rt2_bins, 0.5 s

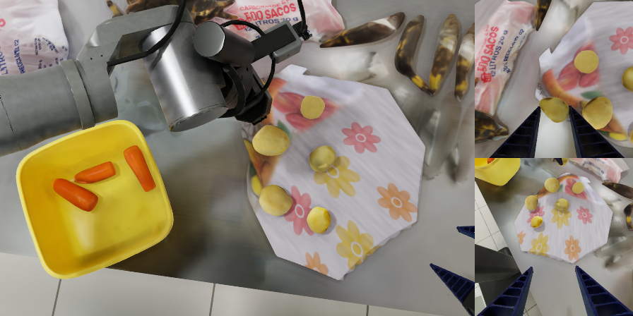R 285 -293 173, 35 57 -74, 85 -53 0, 61. L 504 -13 97, 33 -33 -88, -78 -62 -6, 41. Camera 207 -21 838, 24 3 -97, 13 -99 0

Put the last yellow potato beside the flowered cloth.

0 128 128 128 128 128 128 101 135 121 96 124 125 131 118
